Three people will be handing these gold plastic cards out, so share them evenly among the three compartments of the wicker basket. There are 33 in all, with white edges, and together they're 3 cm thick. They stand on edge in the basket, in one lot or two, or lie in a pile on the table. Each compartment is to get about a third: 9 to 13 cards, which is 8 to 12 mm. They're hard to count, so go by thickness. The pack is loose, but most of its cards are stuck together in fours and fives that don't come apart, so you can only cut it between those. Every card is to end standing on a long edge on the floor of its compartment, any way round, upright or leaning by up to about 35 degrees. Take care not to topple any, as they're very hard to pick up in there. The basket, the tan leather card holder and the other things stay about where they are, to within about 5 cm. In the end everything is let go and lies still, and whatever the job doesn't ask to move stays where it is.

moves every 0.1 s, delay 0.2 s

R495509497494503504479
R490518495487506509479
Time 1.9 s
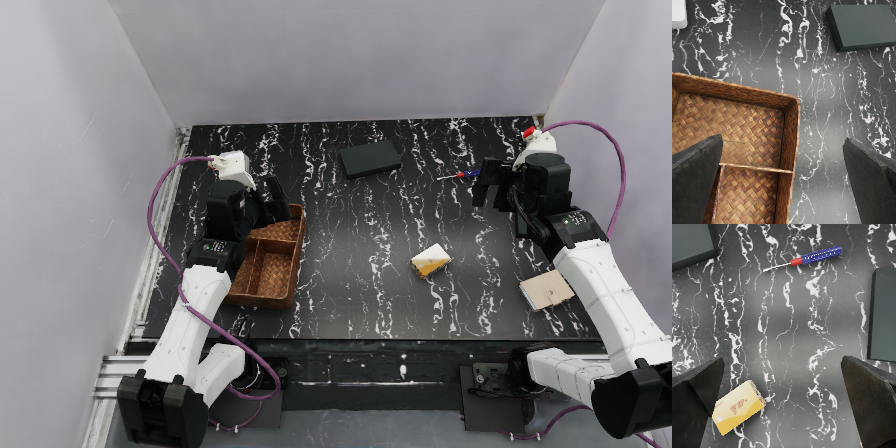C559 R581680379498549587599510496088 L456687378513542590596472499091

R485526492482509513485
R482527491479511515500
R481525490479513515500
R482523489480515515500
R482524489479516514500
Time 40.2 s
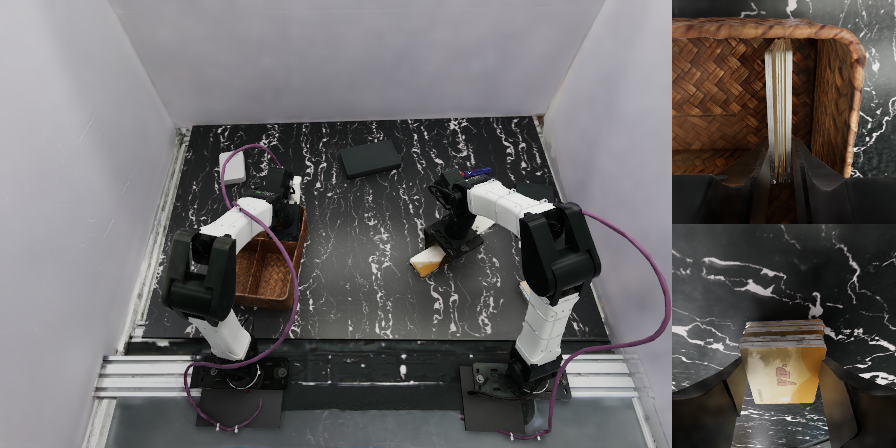C559 R558738365501600499551499414054 L465733379513591538599492486015

R500493499 L503493503501500496500
R500493500 L503492503500499495500
R500493500 L503492503500499493500
R500494501 L502491503500499493500
R499494501 L502490504501499492500
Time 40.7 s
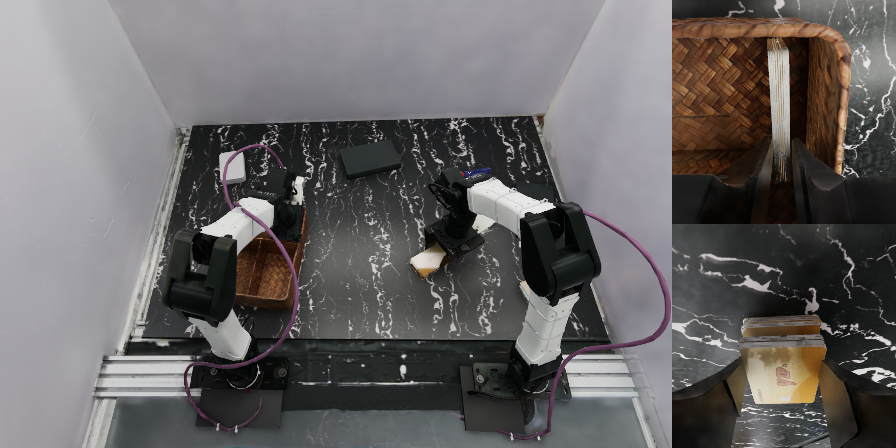C559 R558737365502600498551497414054 L466733378515591537598490484015

R499494502 L501489504501499492500
R499494502 L501489505501499492500
R499495501 L501488505501499492500
R500497501 L501488505501499492500
R500500500 L501487505501499492500
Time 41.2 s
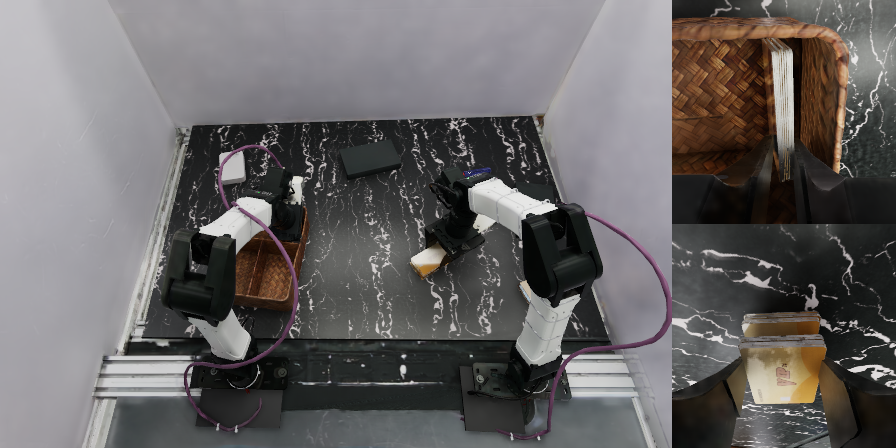C559 R558736365501600499551499414054 L467732378521591536597484485015

L500487505501498492500
L500487505502499494500
L500488505502499495500
L500488505502499497500
L499488505502499497500
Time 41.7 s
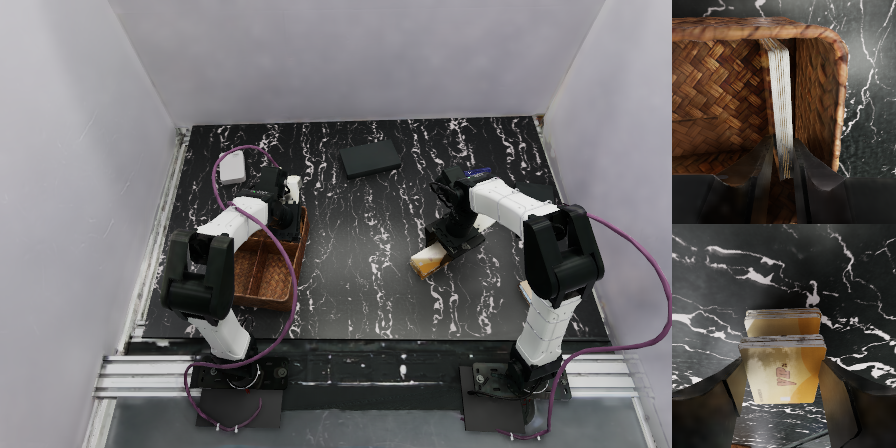C559 R558735365501600500551499414054 L468732378526590535596478485015

L499488506502498497500
L499488506503498498500
L499489506503499498500
L500489506503499499500
L500490506503499499500
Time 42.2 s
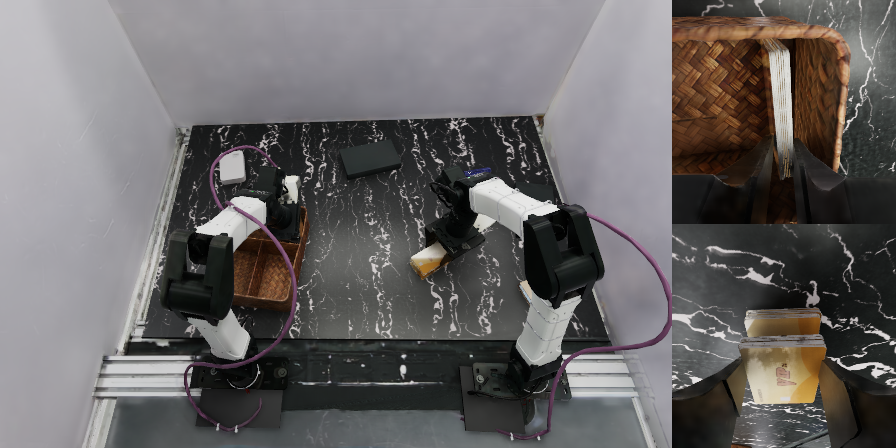C559 R558735365501600500551499414054 L467731377527590534596476486015

L501493506503499500500
L501497504
L500500502
L500501502
L500501502
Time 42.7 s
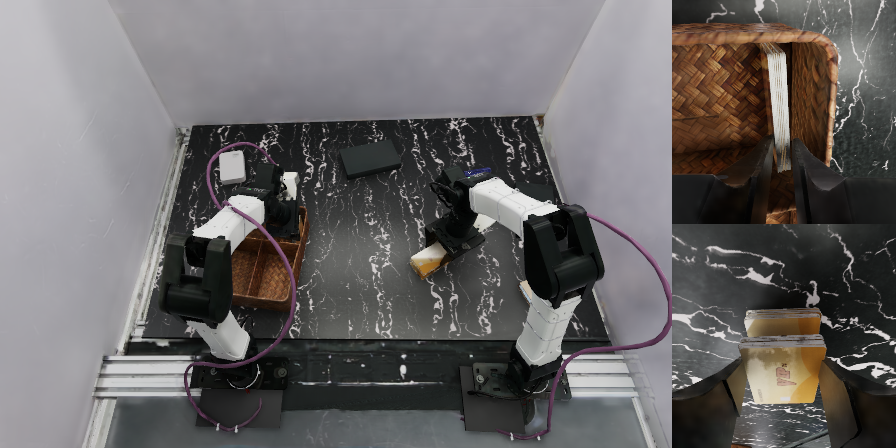C559 R558735365501600500551499414054 L467729379528589536596476486015

L500501502
L500501502
L500501502
L499501502
L499501502
L499501502
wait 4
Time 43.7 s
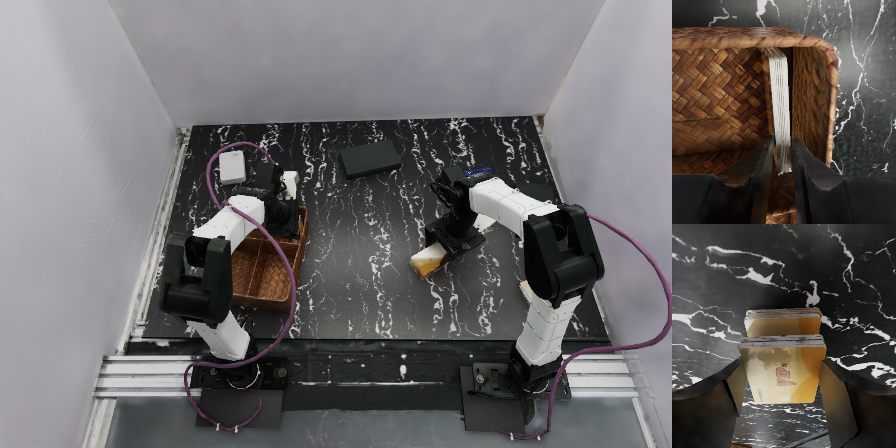C559 R558735365501600500551499414054 L467729379527589537596476486015

hold
L499498499
L499495499
L499492499
L500489499
L499488497
L498488495
R497488500501494502490 L497473494
R494476500501489504490 L497456493
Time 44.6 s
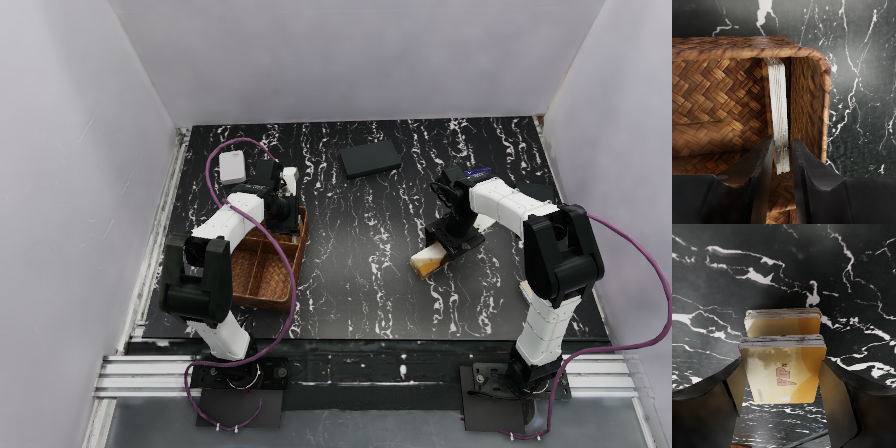C559 R558735365501600500551499414054 L467726381527588538596476486015

R489466501503482506490 L509450491498502493500
R485459500504477507490 L520454485496502487500
R481459497504474508490 L532471476492504480500
R479458495504473508490 L541483471488505475500
R477458495505473508490 L546486472488506472527
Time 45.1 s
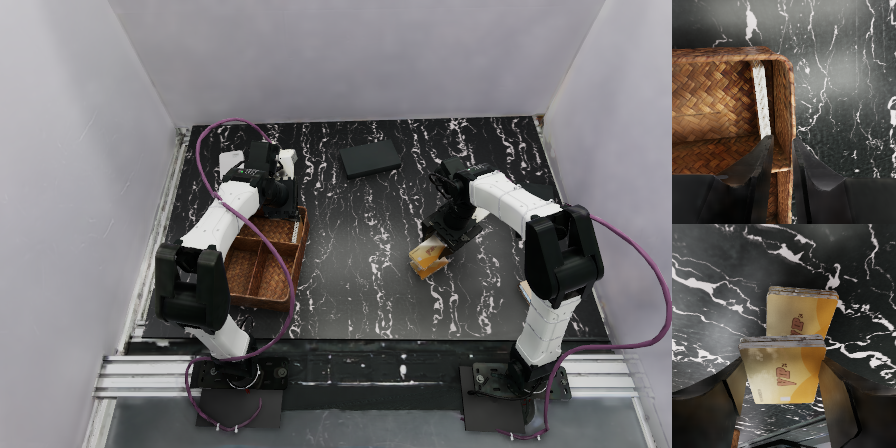C559 R554728368496600503565505424054 L470711382533585541594470485015

R476459496506473508490 L551485473489506469527
R474462496506473508490 L554486473490507468520
R473464496506473508490 L556487473491507468500
R472468498507473508490 L556488474492507468500
R470474500507473507490 L555487475493507467500
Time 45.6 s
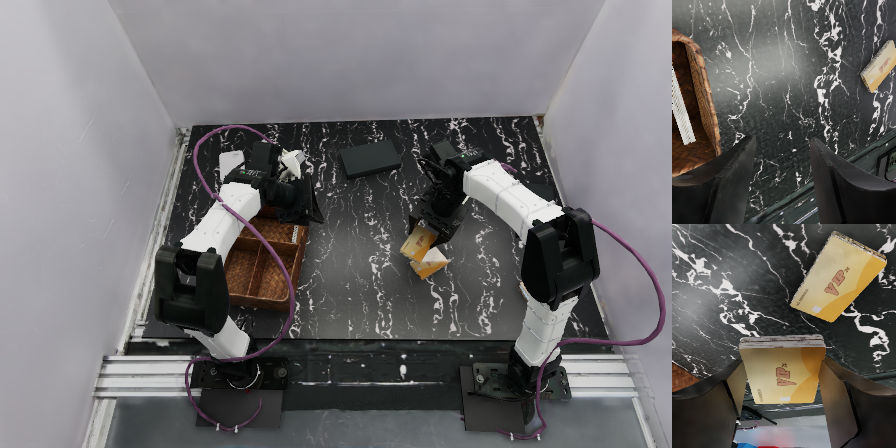C559 R543714369483598508585518451054 L486707376561573530579439488041

R480485499504480505490 L554486477493507467500
R489494498501487503490 L553485478494508467500
R498499496499494501490 L553484480495508467500
R501498498499497501490 L553485480495508466500
R501498499 L553488480495508468500
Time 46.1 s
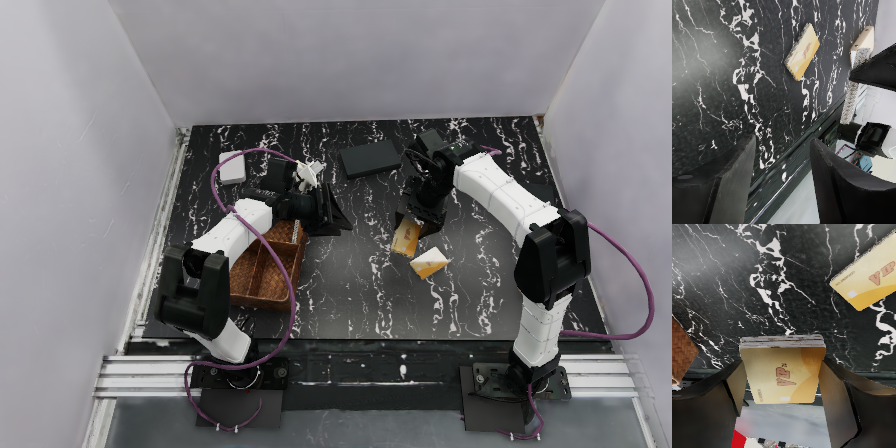C559 R536710369478597508592524468054 L504705369583551523554416491041

R500498500 L551492481495508470500
R500498500 L538493485496507477500
R501498501 L526493487498505484500
R501498501 L518492490500504490500
R501498501 L515497489501503494500
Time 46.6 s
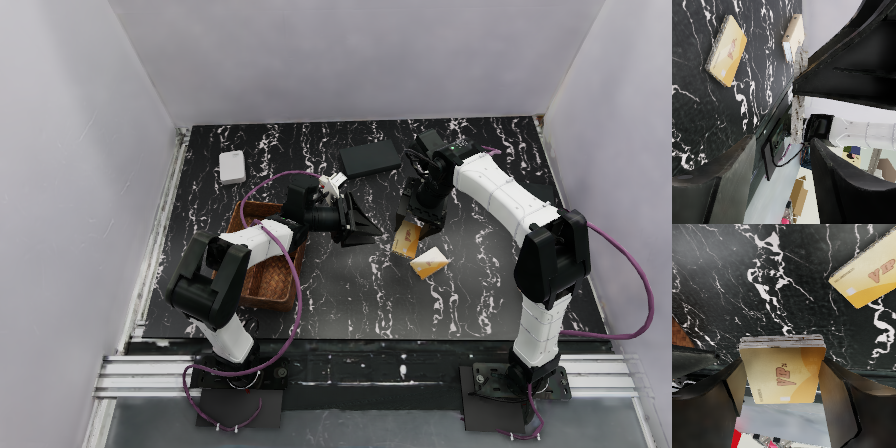C559 R536710368477597507592524470054 L518705366594529517530405494041

L515505486499504497500
L516512486498503499500
L515515488
L514516489
L509514491
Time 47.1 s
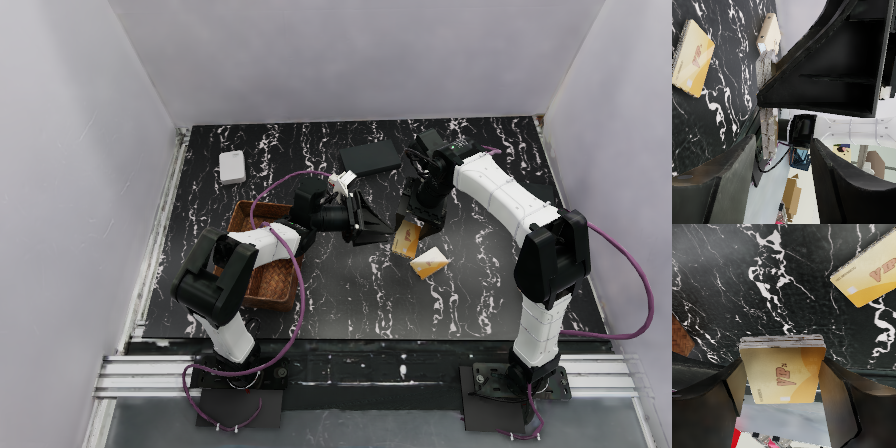C559 R536709368476597507592525470054 L525702364596523515524403491041

L507513492
L507513492
L508515491
L509516491
L509515491
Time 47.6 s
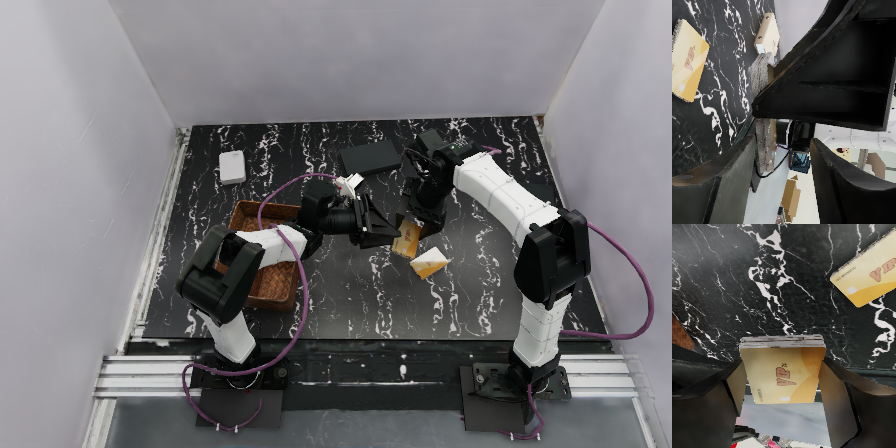C559 R536709368476597507592525470054 L528702363596522516524403491041

L506514492
L503511493
L501510494
L500510494
L500511494
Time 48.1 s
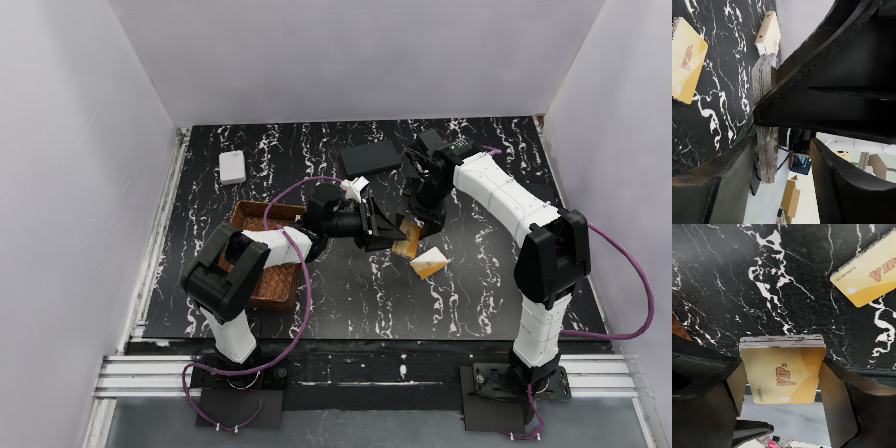C559 R536709368476597507592525470054 L530704362596523516524403492041

L500511494
L500510494
L500509495
L500504497
hold
